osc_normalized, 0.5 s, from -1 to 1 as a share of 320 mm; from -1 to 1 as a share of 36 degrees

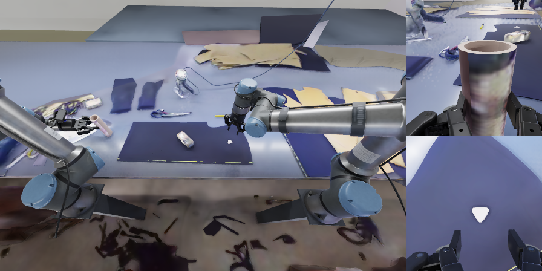R 379 -188 121, -1 0 -100, -58 -82 1, 54. L 415 651 103, 26 -92 -28, -96 -27 0, 46. Camera -112 -14 770, 57 1 -82, 2 -100 1

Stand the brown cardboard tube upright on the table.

[0.000, 0.000, 0.000, 0.000, 0.000, 0.000, -0.23, 0.000, -0.001, -0.008, 0.000, 0.000, 0.000, 0.70]
